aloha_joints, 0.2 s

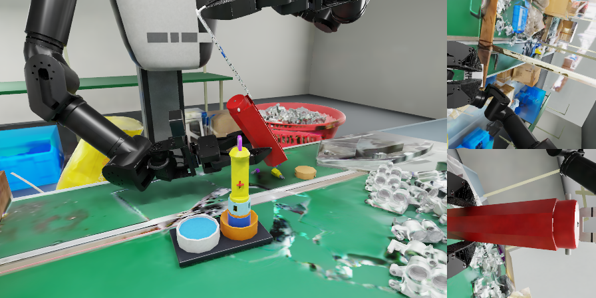R joints -17 -21 77 -65 -51 -44 30, 307 135 148, 34 93 15, 90 -27 -33, 47. L joints -55 45 -47 -106 63 43 -62, 363 -29 426, -35 -91 -23, -90 26 34, 10. Camera 835 -222 366, -85 39 -34, 42 91 -2
[-0.958, 0.779, -0.824, -1.852, 1.098, 0.753, -1.089, 0.11, -0.291, -0.358, 1.336, -1.126, -0.883, -0.762, 0.527, 0.51]

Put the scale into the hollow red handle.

[-0.932, 0.785, -0.829, -1.858, 1.089, 0.725, -1.090, 0.00, -0.291, -0.358, 1.336, -1.126, -0.883, -0.762, 0.527, 0.34]
